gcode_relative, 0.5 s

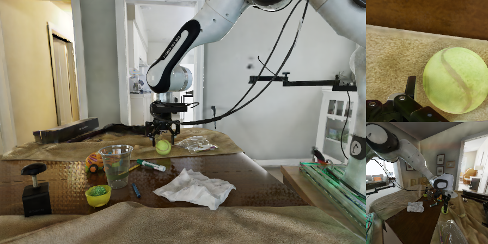R 619 -253 47, -1 1 -100, 88 48 0, 80. Camera 405 545 282, 16 -97 -17, -99 -16 0

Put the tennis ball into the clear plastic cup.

G91 G1 X0.0 Y0.0 Z0.4 A0.0 B0.0 C0.0 S76.4
